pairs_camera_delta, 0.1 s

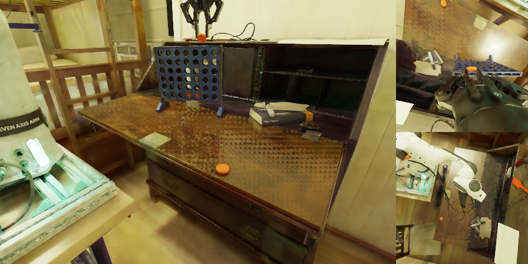R 14 -323 639, 3 90 44, -96 -10 27, 30. Camera 269, -1 -90 -43

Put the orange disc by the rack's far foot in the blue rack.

position x=+6 y=-8 z=+17 rotation rx=-0.3 ry=+1.5 rz=+0.2 grip=-30
